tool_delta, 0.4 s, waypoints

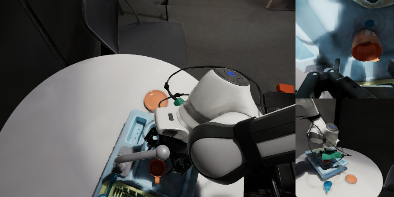R 33 608 91, -37 87 -33, 72 4 -69, 76. Camera 721, 0 89 45, 100 0 0

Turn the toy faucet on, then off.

R487463465496499463488
